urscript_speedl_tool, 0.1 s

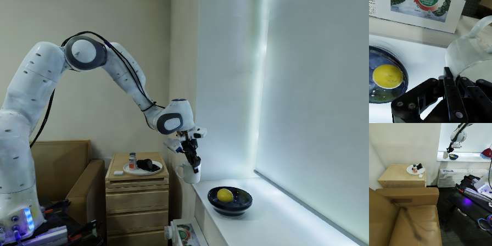R 55 365 1002, 23 96 15, -39 -5 92, 7. Camera 564, 0 14 99, 100 -1 0

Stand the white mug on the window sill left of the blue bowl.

speedl(in_tool([-0.117, -0.026, 0.048, 0.00, 0.00, 0.00]), a=5)
rq_move(254)
